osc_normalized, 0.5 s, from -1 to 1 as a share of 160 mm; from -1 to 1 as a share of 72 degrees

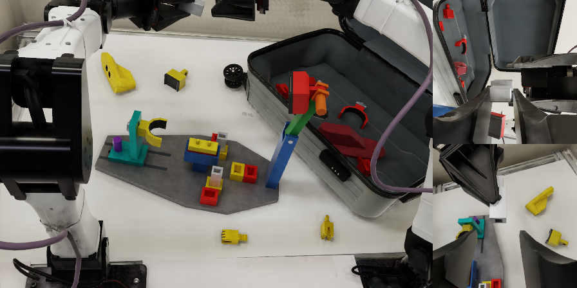R 393 85 340, 19 96 -22, 97 -22 -13, 50. L 400 150 327, 60 -78 -17, 8 -15 98, 22. Camera -252 190 710, 63 -15 -76, -8 -99 13

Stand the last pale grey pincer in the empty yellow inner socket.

[0.022, 0.168, -0.060, 0.004, 0.008, 0.003, 0.00, 0.000, 0.000, 0.000, 0.000, 0.000, 0.000, 1.00]
